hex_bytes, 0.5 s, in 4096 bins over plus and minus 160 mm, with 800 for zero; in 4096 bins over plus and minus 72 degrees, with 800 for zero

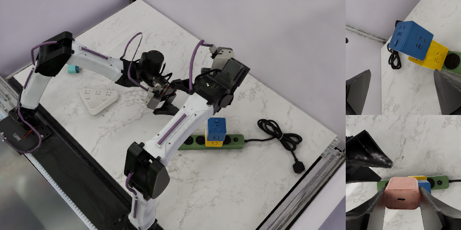R 122 888 680, -1 64 76, 100 7 -5, 44. L 61 1001 710, 70 15 -70, -50 80 -33, 85. Camera 1175, 0 83 56, 100 0 0

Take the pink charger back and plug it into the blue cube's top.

73889991A8007A07D3FFF7EC8078287F9807805003
